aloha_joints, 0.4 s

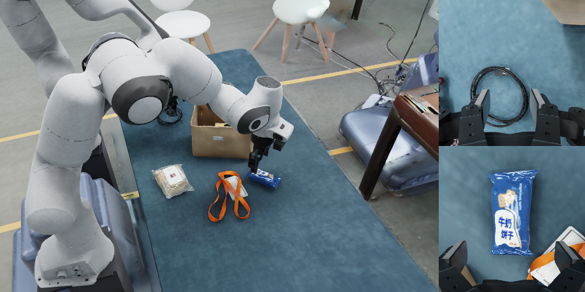R joints -4 27 18 -116 -12 140 22, 586 -117 84, 0 0 -100, -72 -70 0, 85. L joints 11 -10 -22 -163 45 151 -80, 368 225 109, 17 37 -91, -25 -88 -41, 40. Camera 207 -906 1020, 20 68 -70, 96 -29 0
[0.184, -0.183, -0.380, -2.843, 0.779, 2.639, -1.388, 0.47, -0.078, 0.463, 0.313, -2.021, -0.214, 2.448, 0.382, 0.99]

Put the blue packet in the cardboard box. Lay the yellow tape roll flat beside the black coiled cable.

[0.050, -0.285, -0.258, -2.806, 0.502, 2.551, -0.819, 0.47, -0.078, 0.463, 0.313, -2.021, -0.214, 2.448, 0.382, 0.99]
